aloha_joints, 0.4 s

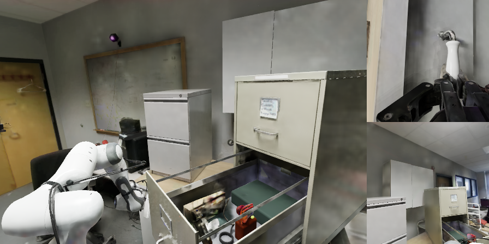R joints 42 71 -14 -90 -106 134 61, 659 192 -89, 81 -39 -43, -48 -4 -88, 13. Camera -155 -573 764, 80 55 -23, 56 -83 -5
[0.730, 1.244, -0.252, -1.578, -1.848, 2.342, 1.058, 0.15]

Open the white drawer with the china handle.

[0.762, 1.066, -0.215, -1.864, -1.826, 2.418, 1.024, 0.00]
